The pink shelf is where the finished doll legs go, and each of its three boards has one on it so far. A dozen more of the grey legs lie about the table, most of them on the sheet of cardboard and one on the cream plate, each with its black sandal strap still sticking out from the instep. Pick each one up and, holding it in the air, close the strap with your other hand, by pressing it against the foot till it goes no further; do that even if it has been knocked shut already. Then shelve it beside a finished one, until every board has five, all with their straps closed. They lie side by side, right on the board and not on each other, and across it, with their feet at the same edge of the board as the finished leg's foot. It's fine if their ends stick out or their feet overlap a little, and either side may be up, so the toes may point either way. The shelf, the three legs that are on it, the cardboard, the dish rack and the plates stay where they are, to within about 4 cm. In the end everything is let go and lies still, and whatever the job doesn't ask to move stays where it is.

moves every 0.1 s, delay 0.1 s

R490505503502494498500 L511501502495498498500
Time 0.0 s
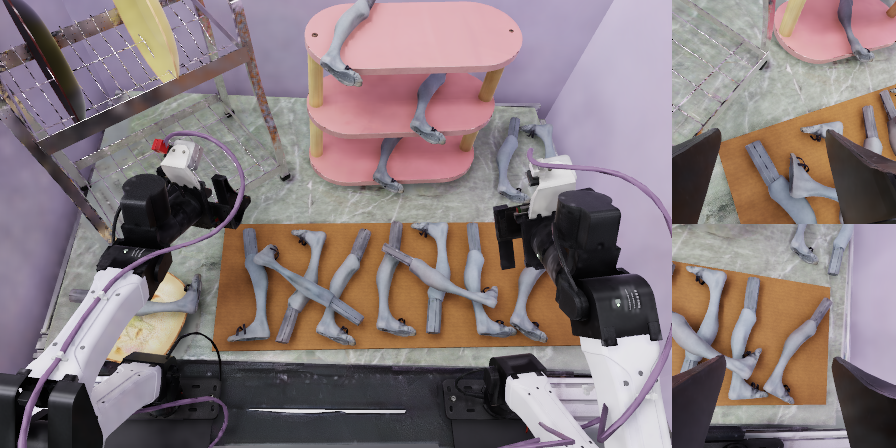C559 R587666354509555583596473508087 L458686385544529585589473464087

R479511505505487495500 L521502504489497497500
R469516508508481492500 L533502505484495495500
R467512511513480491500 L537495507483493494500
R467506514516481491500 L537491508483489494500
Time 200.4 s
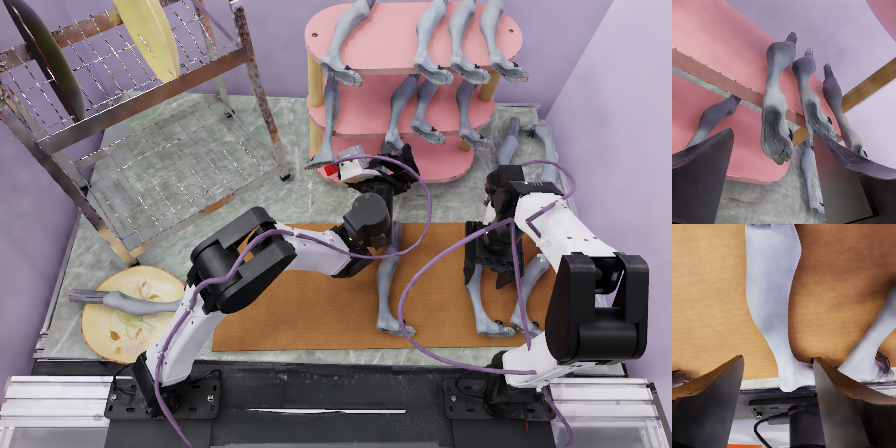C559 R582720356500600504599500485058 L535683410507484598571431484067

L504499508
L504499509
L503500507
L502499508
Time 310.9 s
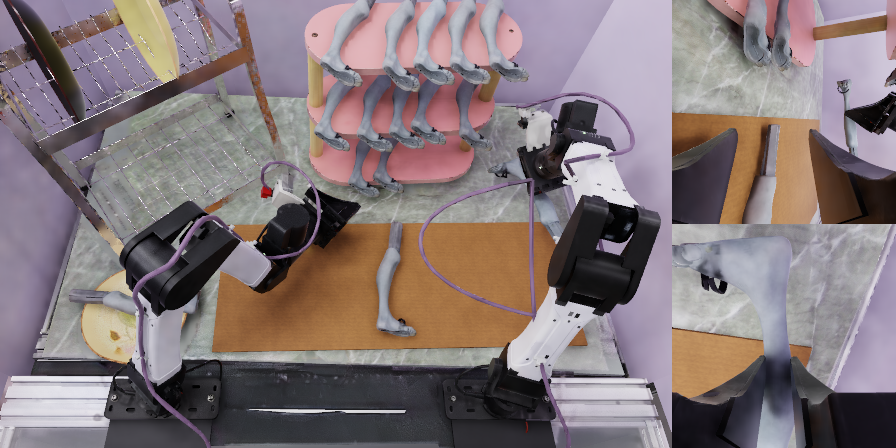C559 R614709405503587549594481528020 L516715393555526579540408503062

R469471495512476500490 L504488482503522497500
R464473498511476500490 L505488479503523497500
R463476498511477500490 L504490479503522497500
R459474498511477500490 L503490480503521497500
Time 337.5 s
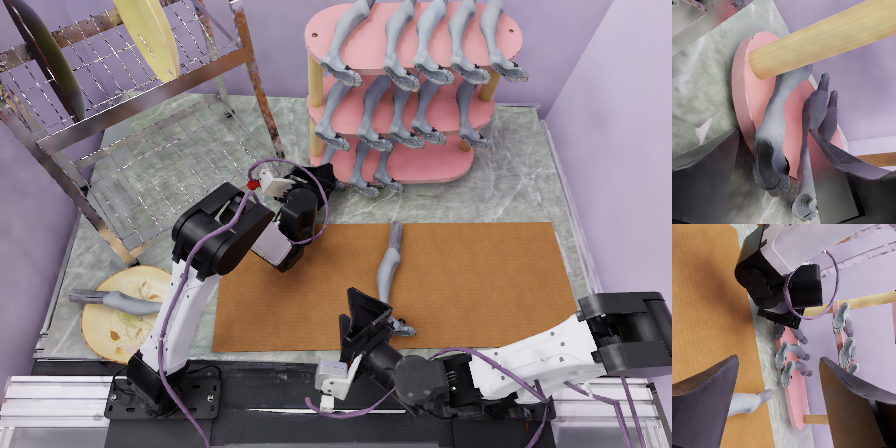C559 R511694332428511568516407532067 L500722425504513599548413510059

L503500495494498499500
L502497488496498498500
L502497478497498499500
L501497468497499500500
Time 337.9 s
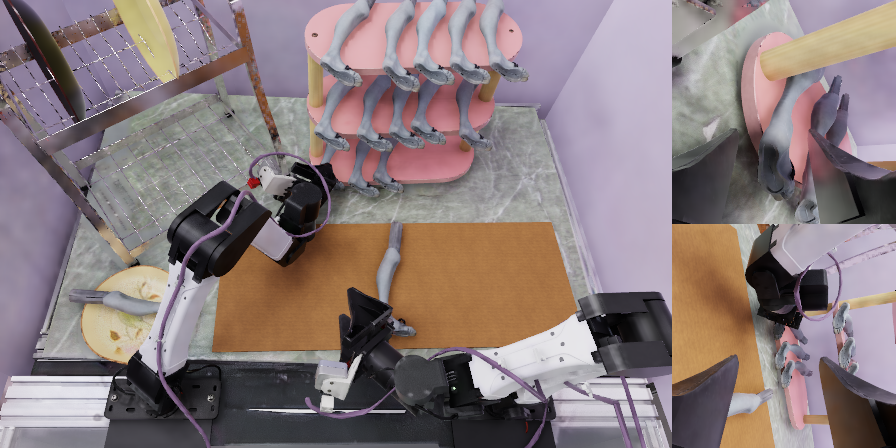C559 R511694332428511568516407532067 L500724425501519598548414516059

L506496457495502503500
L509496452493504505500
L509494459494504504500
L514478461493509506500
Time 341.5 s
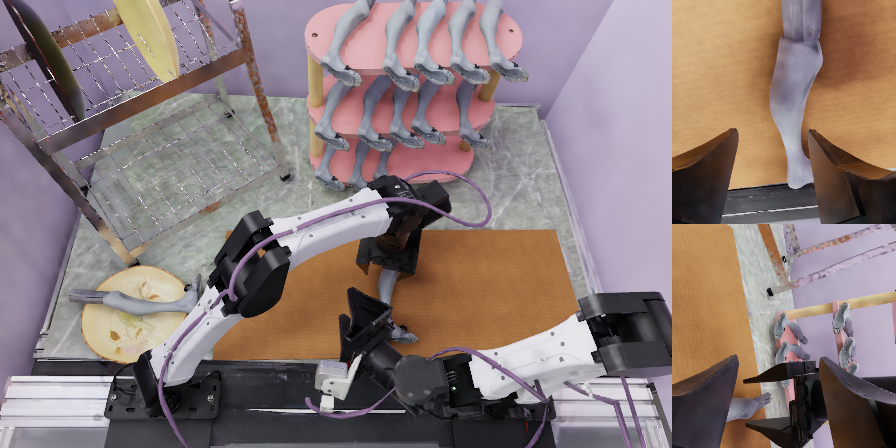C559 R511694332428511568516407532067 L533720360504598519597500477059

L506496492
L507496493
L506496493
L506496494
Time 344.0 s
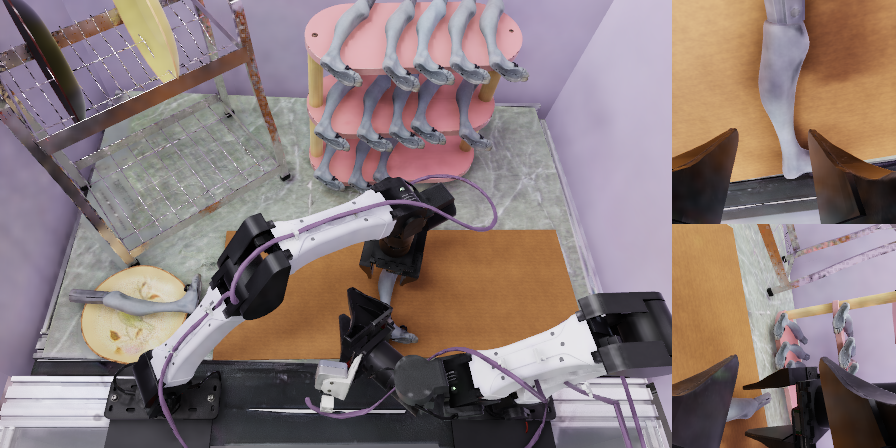C559 R511694332428511568516407532067 L534719357505598517597499475059

L500502500
L501512497
L502520494500501501500
L503525493
L505522494
L508518497
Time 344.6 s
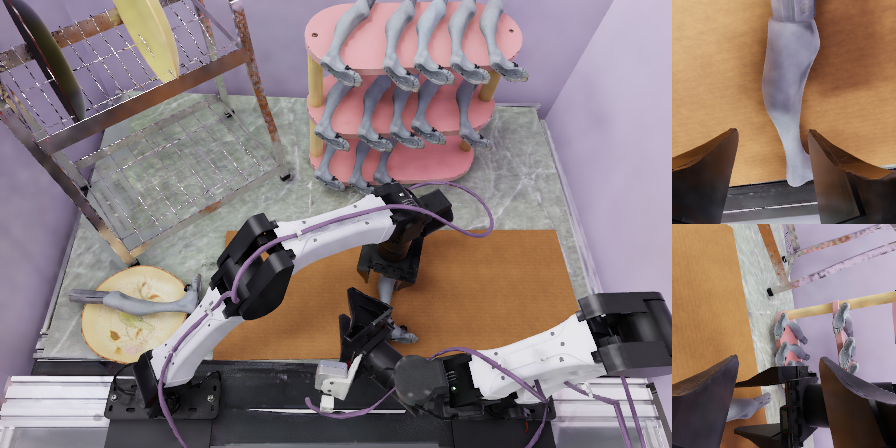C559 R511694332428511568516407532067 L533723356503599516597501474059

L508517499
L506517501
L505517501
L504516501
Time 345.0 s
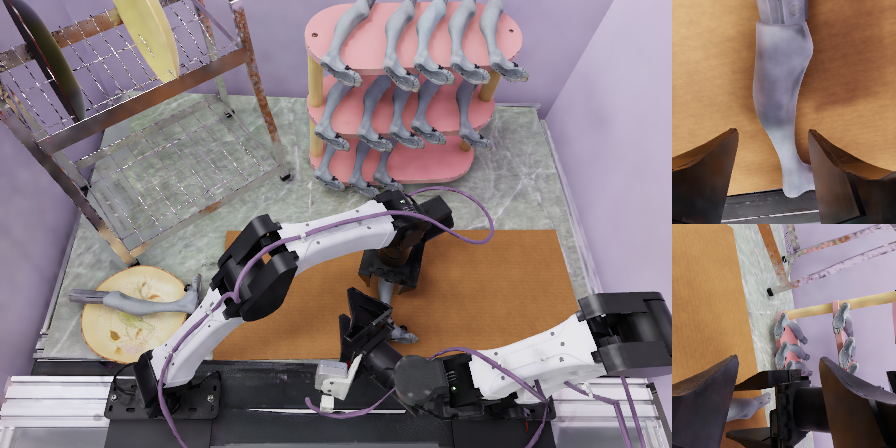C559 R511694332428511568516407532067 L534726356505599516596500473059

L504517501
L503519501
L502520500
L501519500
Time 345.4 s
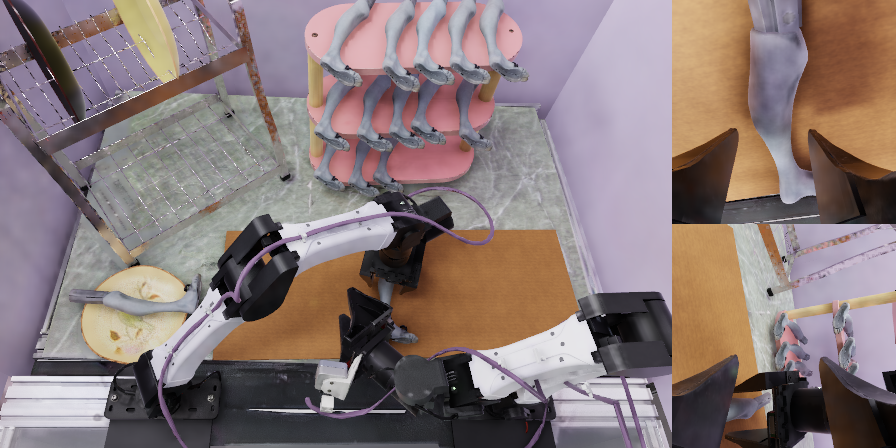C559 R511694332428511568516407532067 L535727356506598517596499473059

L500518499
L500517499
L499517499
L500516499
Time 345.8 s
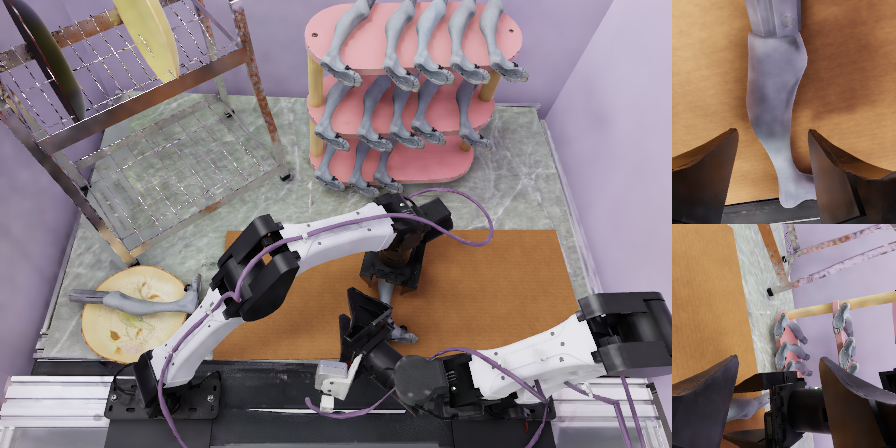C559 R511694332428511568516407532067 L535728356507598517596498473059

L500515499
L499514499
L499514499
L499513499
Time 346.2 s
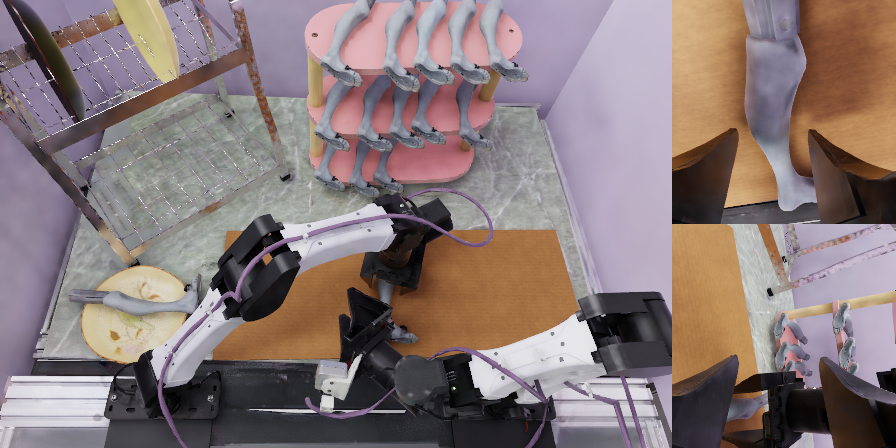C559 R511694332428511568516407532067 L535729357507598518596498474059

L499509499
L499504499
hold
hold
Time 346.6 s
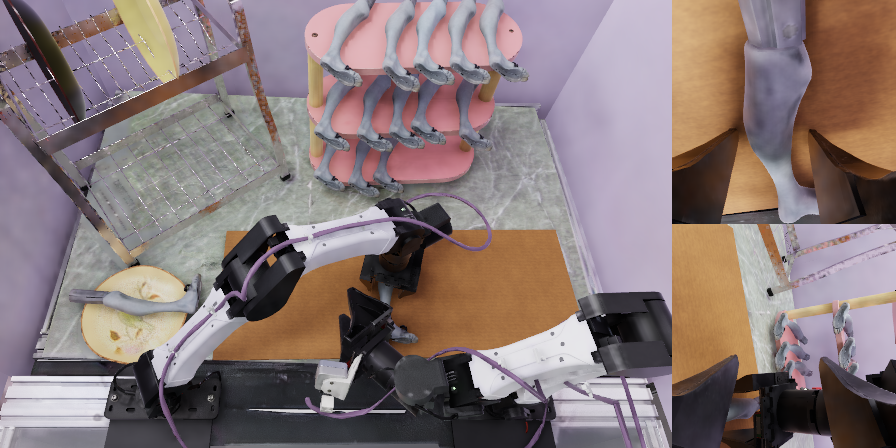C559 R511694332428511568516407532067 L535732356505598517597500474059

hold
L500499500499500500460
L500499500499500500460
L500499499499500500460
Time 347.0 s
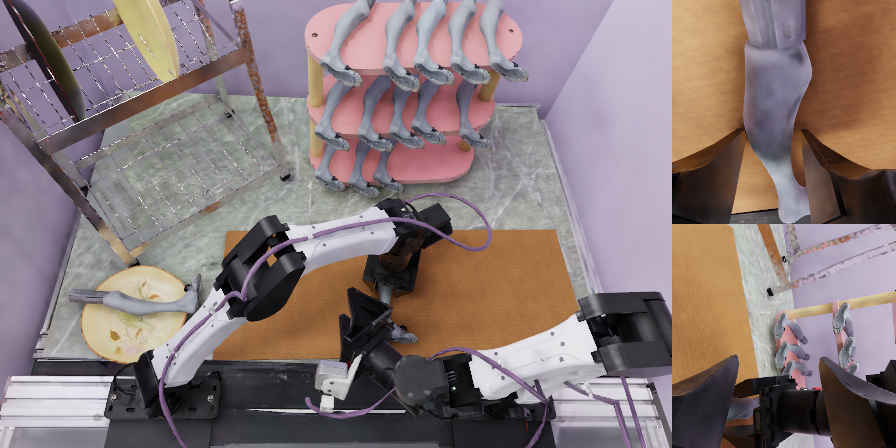C559 R511694332428511568516407532067 L535732356505598517597500474039

L500499499499500500470
L500499499499500500471
L499499499499501500471
R501502499501501499500 L500488500
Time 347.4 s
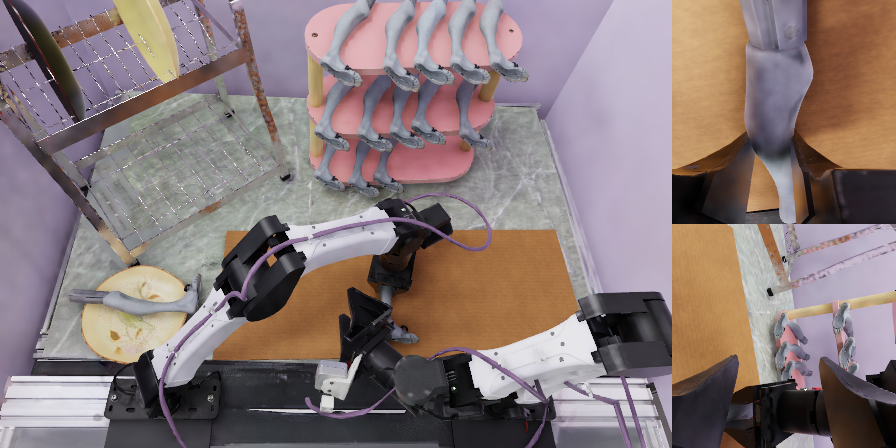C559 R511694332428511568516407532067 L535732356505598517597500474029

R502503498 L500477500
R503504498502502498500 L497463503500498499490
R504503499502503499500 L494452507500496498490
R505502499502503500500 L490450508500495498490
R505501499502503500500 L480452515500490497490
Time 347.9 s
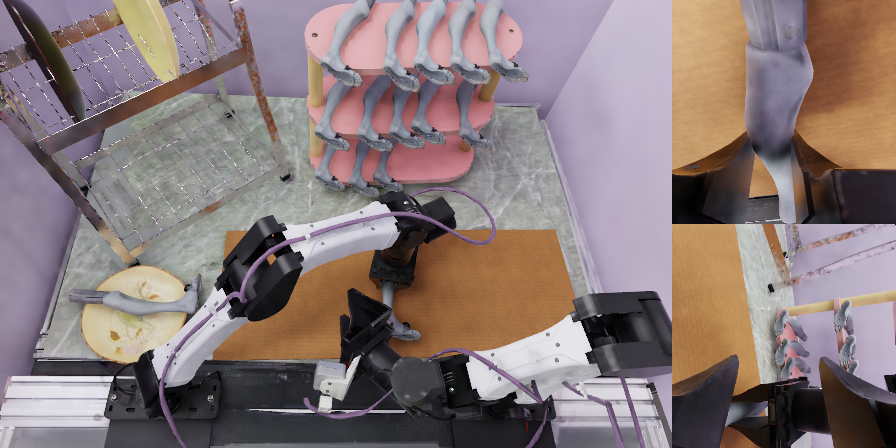C559 R511695332429513570514406531067 L535726357504599517597500475029

R506500499502503501500 L471456523499485496490
R506499499502502501500 L466459527500483495490
R507500501502503501500 L462457528501481494490
R507499503502503500500 L461458524501481494490
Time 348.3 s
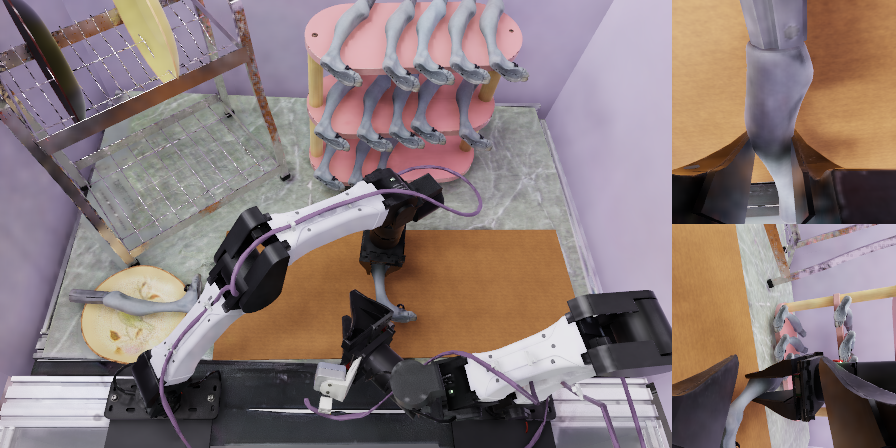C559 R513696332431512571514405530067 L528720363502599515599500487029

R507498504502503500500 L464461519501482494490
R508498508502503500500 L462463514501482494490
R510498512502504500500 L460466511500482494490
R511497515503504500500 L460467508501482494490
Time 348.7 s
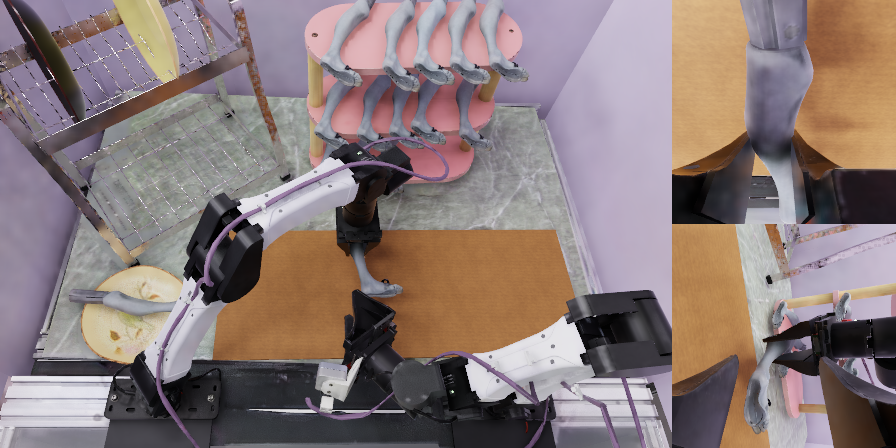C559 R514697333432513572513405528067 L517714370500599515600499505029

R508495511502503501500 L473469506502487494490
R502495510 L477472503502489494490
R498494511501500502500 L481476500502491495490
R497495512 L480479498501491495490
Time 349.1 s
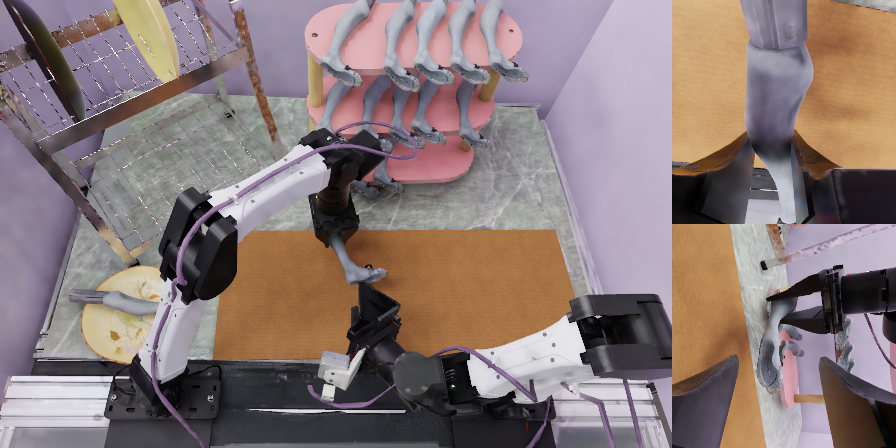C559 R517697337436513576512404526067 L507710372499599514598498519029

R495495510 L482478499502491495490
R493496507502498502500 L484477502503492495490
R493495505502498502500 L487478502503493495490
R494494504502498503500 L489479501503494495490
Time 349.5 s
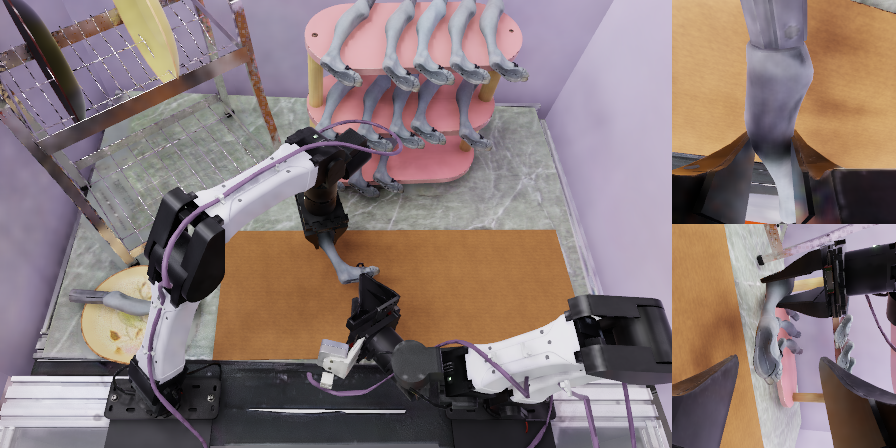C559 R517698341437513577512404526067 L502708371499599513597498526029

R495493504501498503500 L488481500503495496490
R495492505501499503500 L488481500503495496490
R495494505 L489481501503495496490
R494494502501499502500 L492481501503496496490
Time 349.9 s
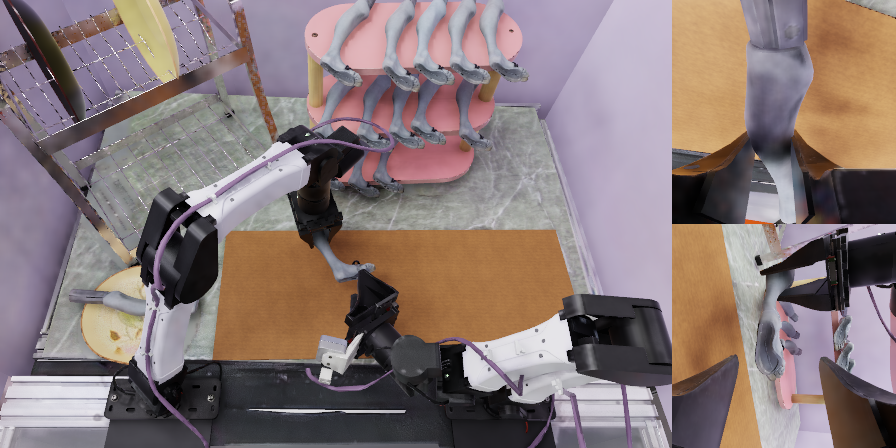C559 R516698343437512577512404525067 L500707371499599512596498529029

R494493500501498503500 L494483501503497496490
R494491499501498504500 L495484500503498496490
R494490499501498504500 L496484500503498496490
R495491500501499504500 L496483500503498496490
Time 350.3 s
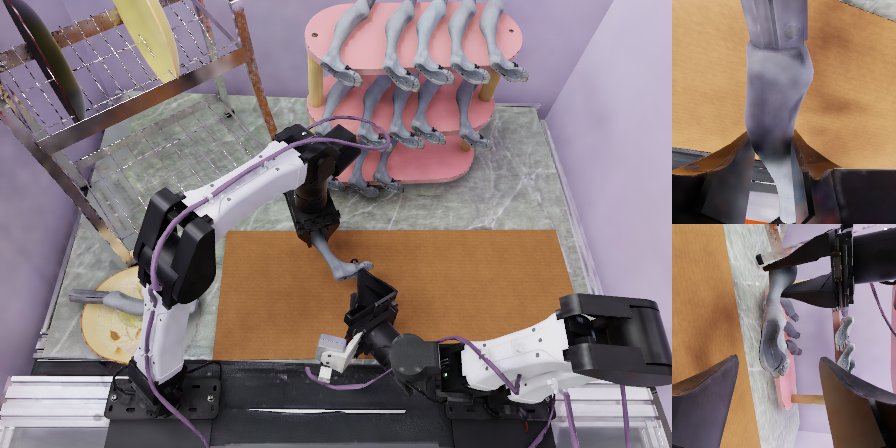C559 R516698343437513577512404525067 L499707371498599512595498531029

R496492500501499503500 L497483501504498496490
R497493500 L497484501503499496490
R497495500 L498490501502499497490
R498496500 L500498501
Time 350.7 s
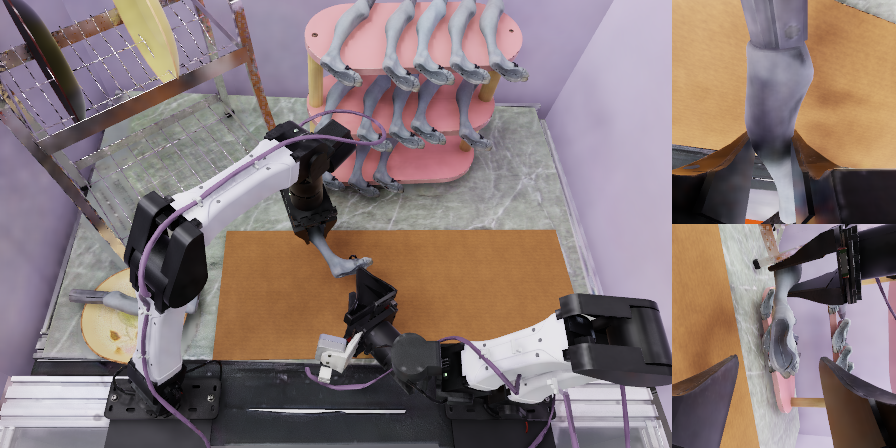C559 R515697343436511576513404525067 L498703371502599515594493532029

R498497500 L501504500
R498498500 L501505500
R499498500 L501504500
L502504500
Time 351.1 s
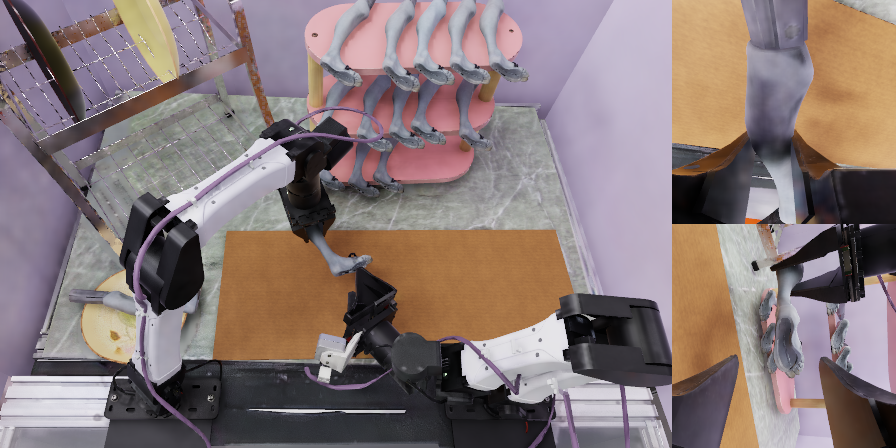C559 R515696343436510576514404525067 L498702371503599515594493533029

L502503501
L502503501
L501503501
L501503501
L501503501
L501503500
L501503500
hold
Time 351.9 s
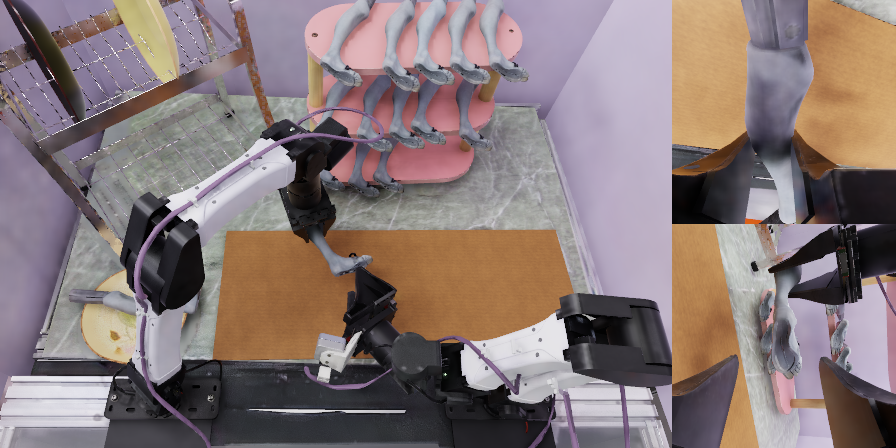C559 R515696343436510576514404525067 L498702372503599515594493533029

hold
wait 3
R494499504499500503500
R489497508498500507500
R486498512498500507500
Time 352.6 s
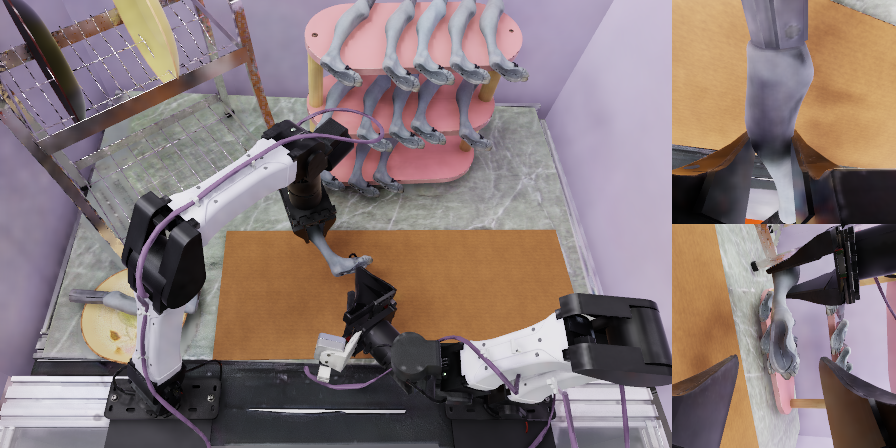C559 R515696344436510577514404525067 L498703372502599515594493533029

R486498512498499506500
R488497508499498505500
R489497506499498505500
R490499505499498504500
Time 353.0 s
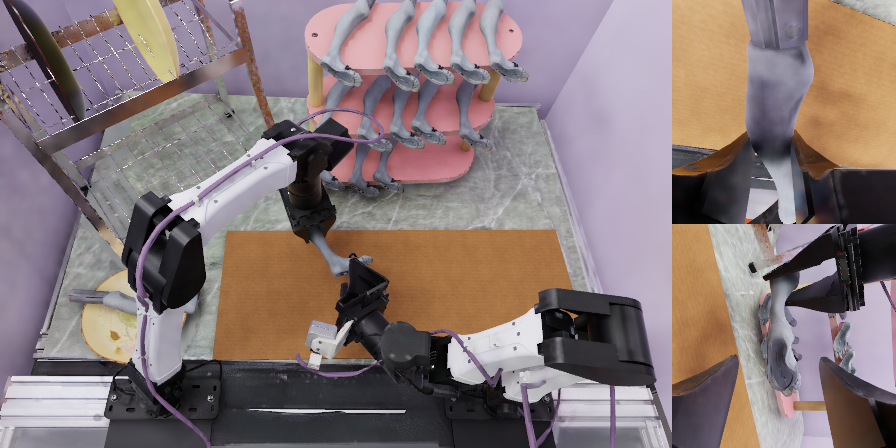C559 R512696348438509578517405525067 L498703372502599515594493533029

R491500506499499503500
R493499505499499503500
R494498505499499503500
R494499505499500503500
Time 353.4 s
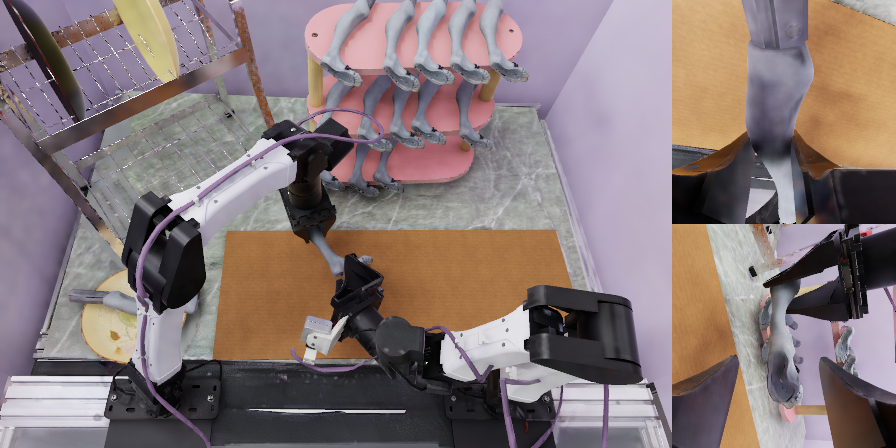C559 R510697350437509578518405525067 L498703372502599515594493533029

R495500504
R496501502
hold
hold
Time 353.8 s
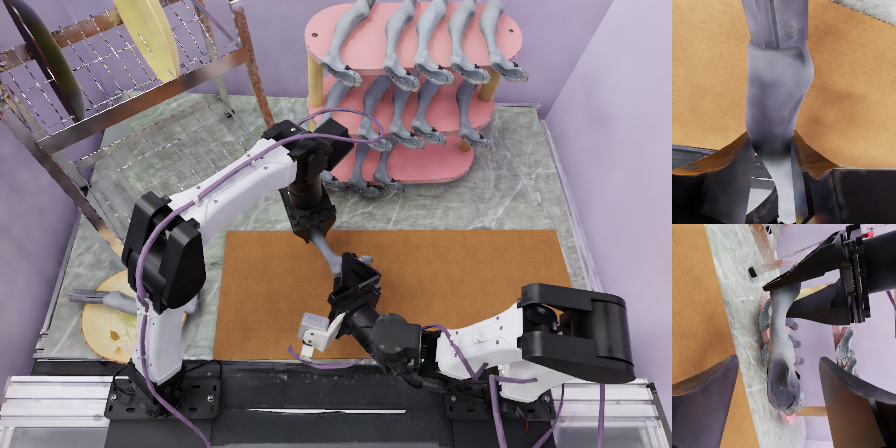C559 R509697351438509578518405526067 L498703372502599515594493533029

R499499501499499502460
R499500501499499502460
R499500500499500502460
R499500499499500501471
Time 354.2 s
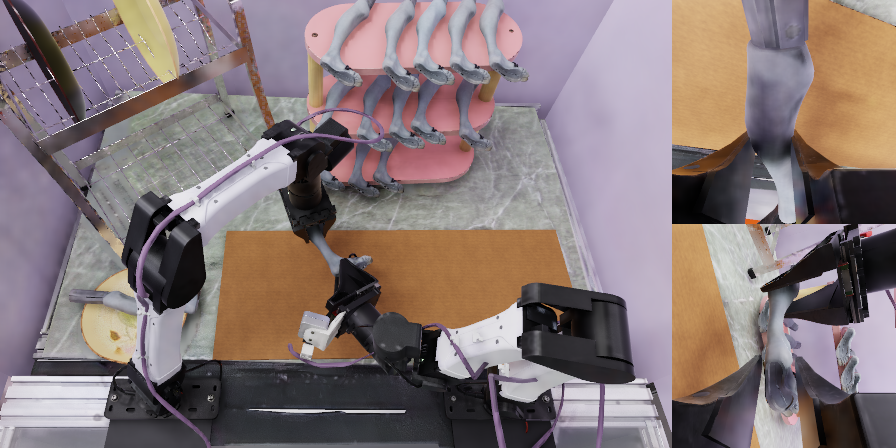C559 R509697351438508578519405526026 L498703372502599515594493533029

R499502499499499500475
R499502499500499500478
R499502499500499499479
R499502499500499499479
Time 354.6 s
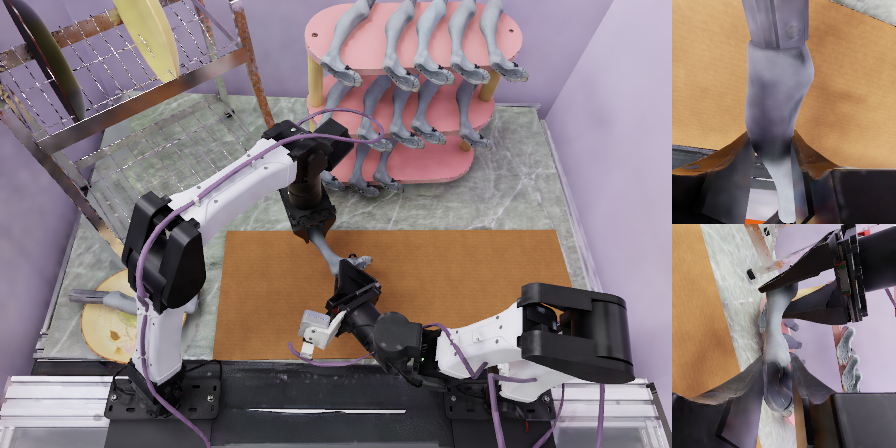C559 R509696351438508578521406526021 L498703372502599515594493533029

hold
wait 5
L500499500500500500540
L500499500500500500540
L504500495499500499540
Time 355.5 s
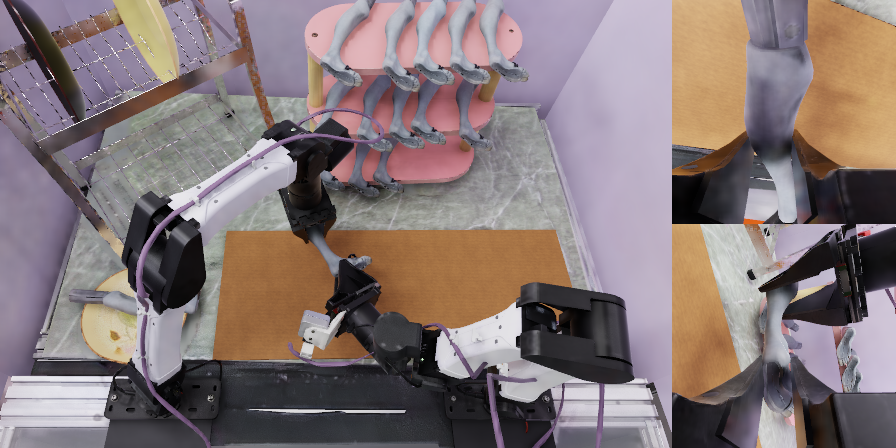C559 R508697351437508577520406527021 L498703372502599515594493533048

R502499501 L507501490498500499506
R504497502501503501490 L511502484496501499500
R504497502501503502490 L514503480495502499500
R504497502501503502490 L514504478495502499500
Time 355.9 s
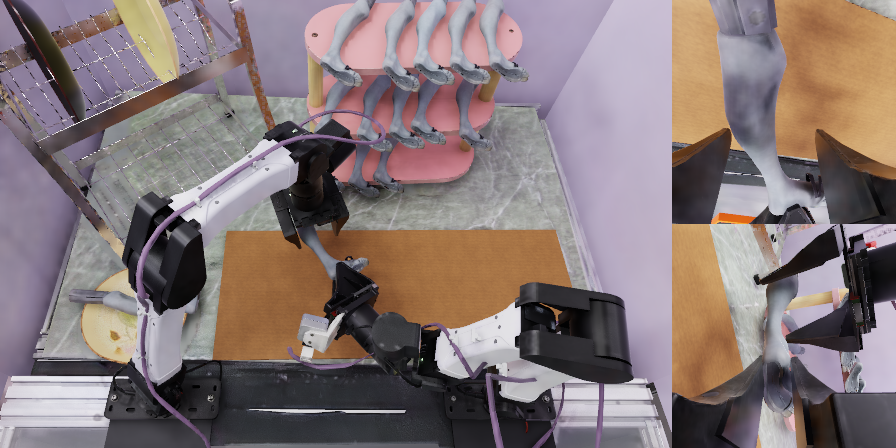C559 R508698351435510576518406528021 L500703370504599513594492533071

R504496502501503502490 L510504480495502500500
R503495502501502502490 L506505483495501501500
R503496501 L504506485496501501500
R502496500 L502506485496501502500
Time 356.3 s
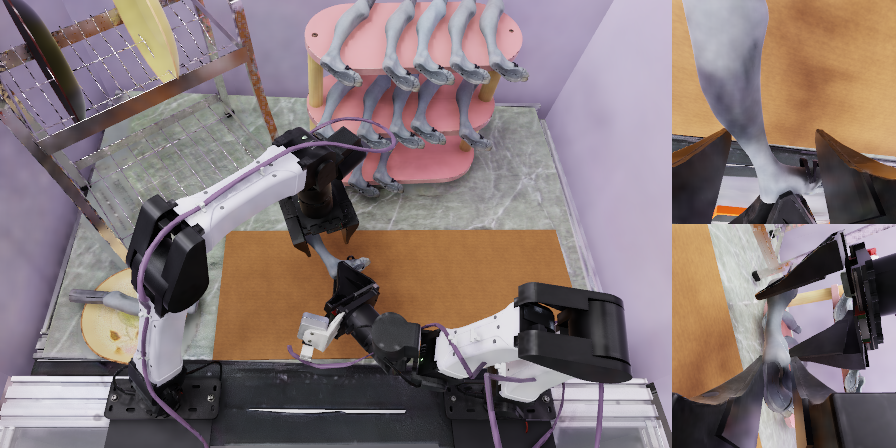C559 R508698351437509577519406527021 L504703366507599511594490532071

R501497500 L502507485496502502500
L501507485496502502500
L501508485496502503500
L499508487496502503500
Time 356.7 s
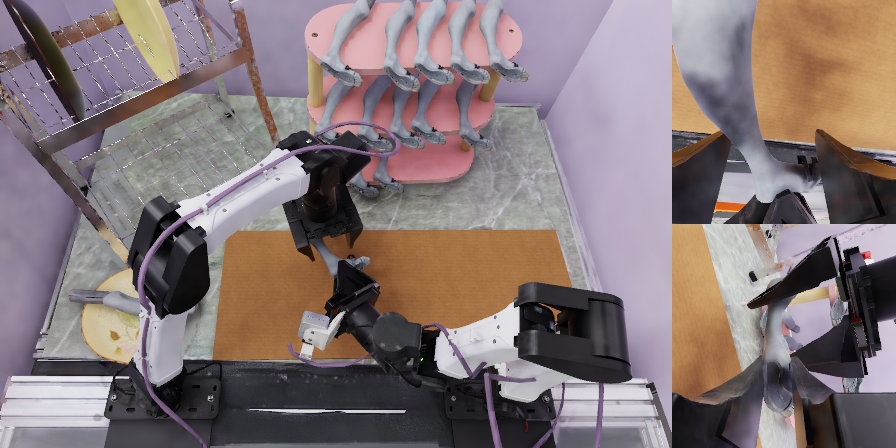C559 R508697351437508577520406526021 L506703364508599510595490531071

L498507490497501503500
L496507492497501503500
L495507493497501503500
L495507493497501503500
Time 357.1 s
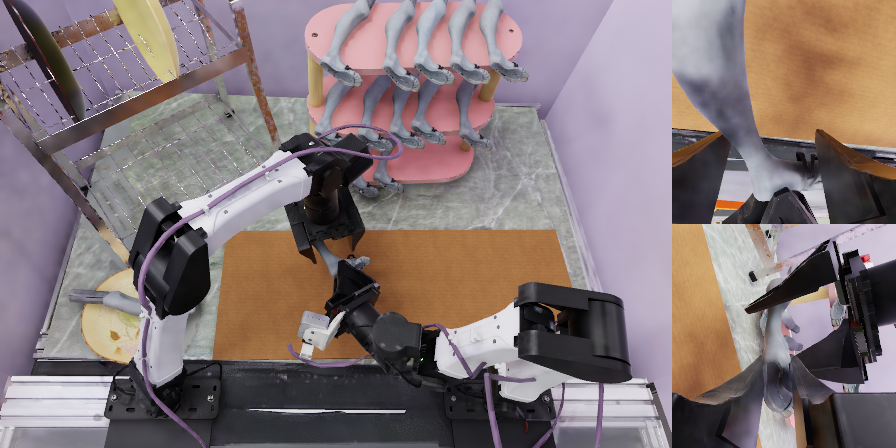C559 R508697351437508577520406526021 L507703362508599509595490530071

L495507493497501503500
L496506494498501503500
L497504495
L498502497
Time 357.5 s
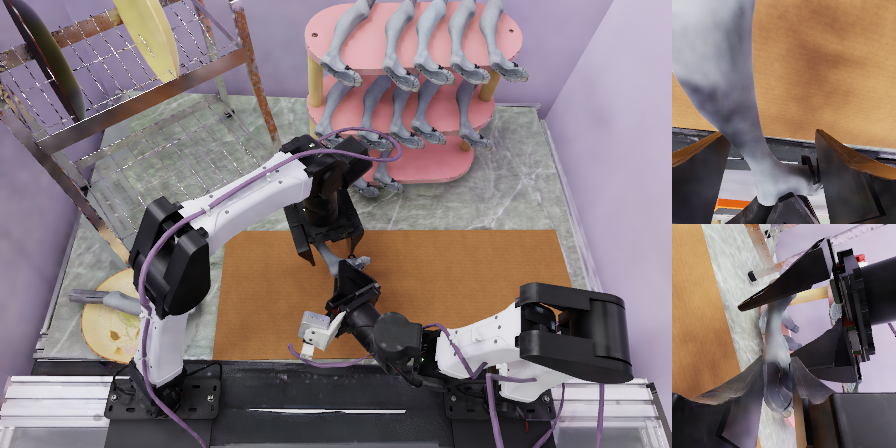C559 R509697351437508577520406526021 L506704362507599508595491530071

L499502498
hold
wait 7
L498501497
L497501494
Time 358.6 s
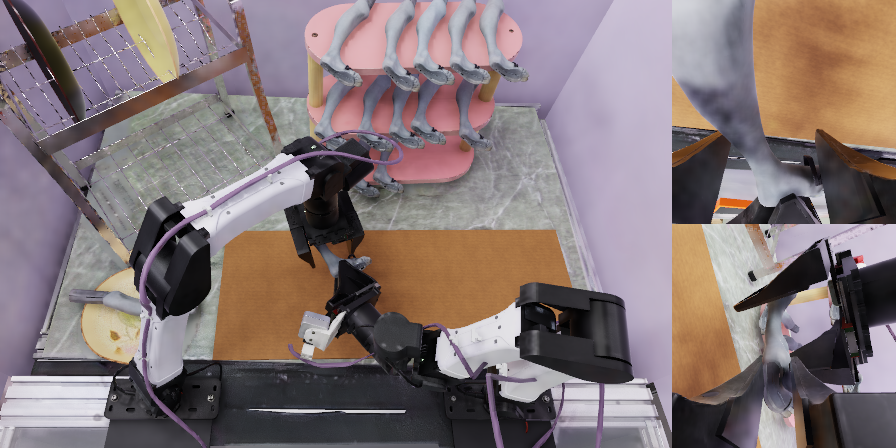C559 R509697351437508577520406526021 L506705361506600507595492529071

L497501492
L500496494
L503492493502500497500
L505488491502500496500
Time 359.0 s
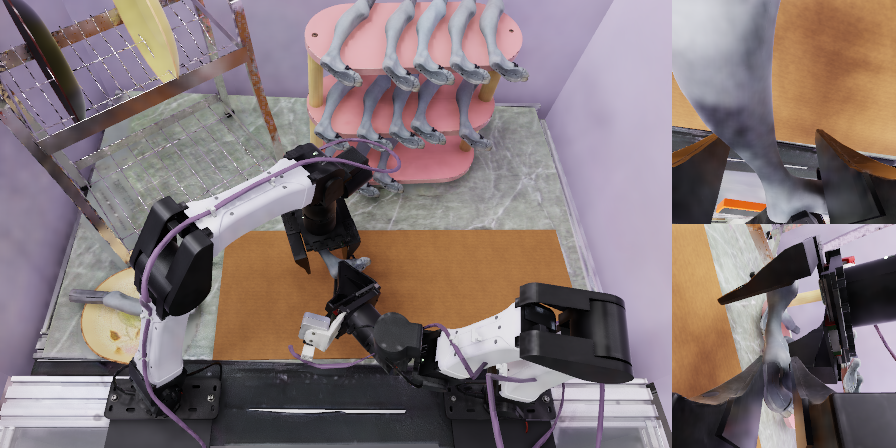C559 R508697351436508577519406527021 L504708359502600505595497530071

L506486490502500495500
L506486490501500495500
L505486491501501495500
L506486491500501495500
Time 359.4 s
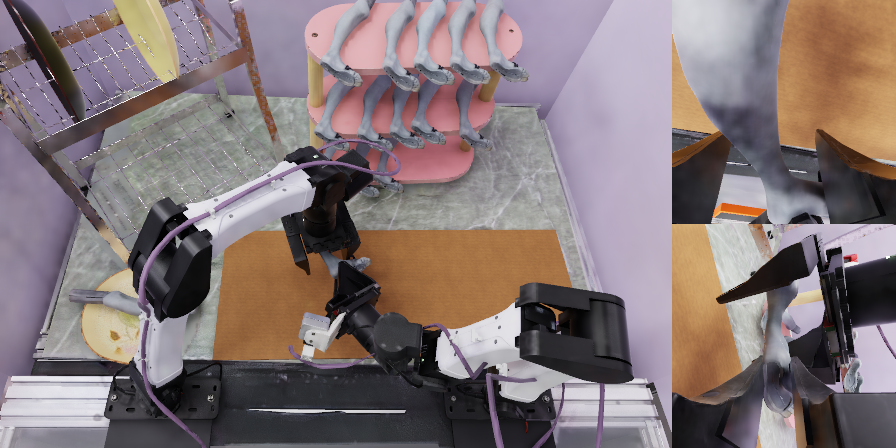C559 R508697351436509577519406527021 L504709359501600507595497531071

L505487491500502495500
L505486491500502495500
L505488491500502495500
L505491493499501496500
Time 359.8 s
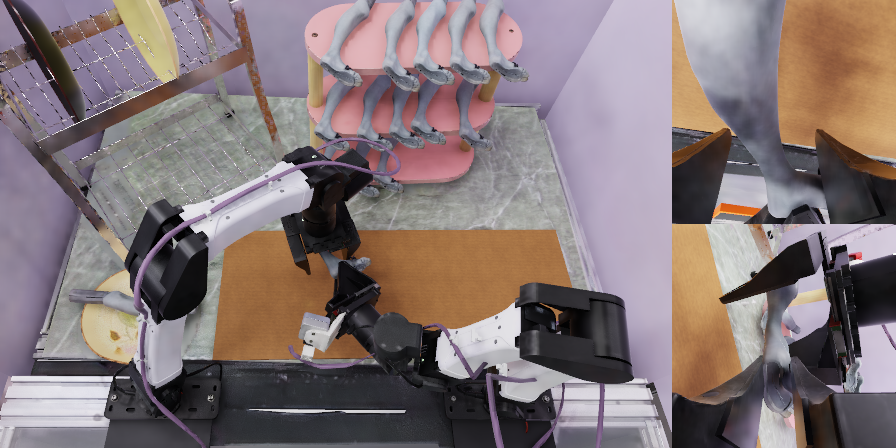C559 R508697351436509577519406527021 L504707358503600509595495531071

L502497496
L502500498
L502500498
L502500498
L501500498
L501500498
L501500498
L501500498
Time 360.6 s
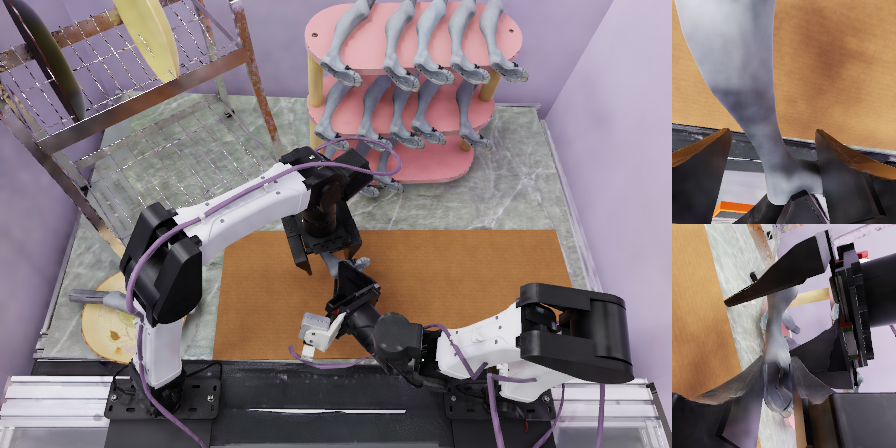C559 R508697351436508577519406527021 L505705357504599509595493530071

L501500498
L501500498
L501500498
R500504498499501499490 L500489500500501499500
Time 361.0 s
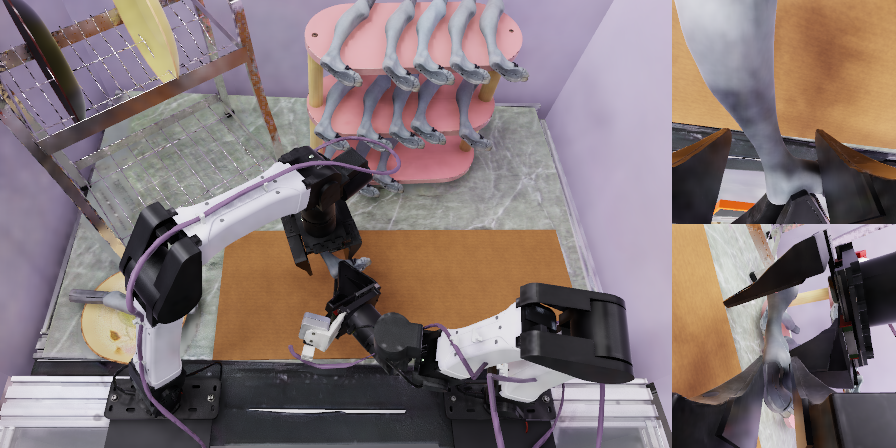C559 R509697351436508577520406526021 L505705357505600508595493531071

R501508496 L499477502502501497500
R506521490499503497490 L497468504503501496500
R510534486498504495490 L494461506505500496500
R512539485497504493490 L492464508506500496500
R523535493498507494490 L476469513508495498493
